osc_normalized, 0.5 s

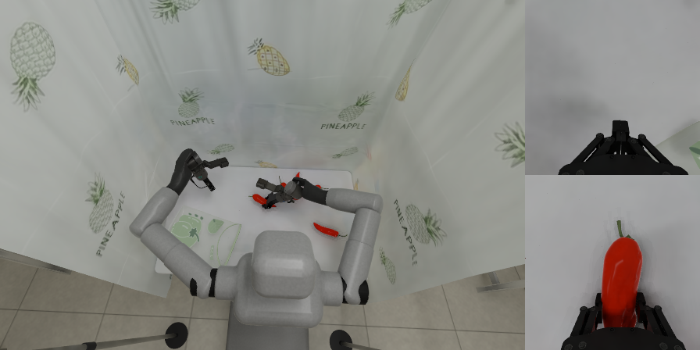R 445 46 31, 16 50 -85, 95 -32 -1, 37. L 480 317 92, 2 -19 -98, -80 -59 10, 0. Camera -104 46 1236, 51 2 -86, 4 -100 1

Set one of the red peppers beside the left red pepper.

[0.040, -0.020, -0.021, 0.000, -0.010, 0.022, -0.52, 0.000, 0.000, 0.000, 0.000, 0.000, 0.000, 1.00]
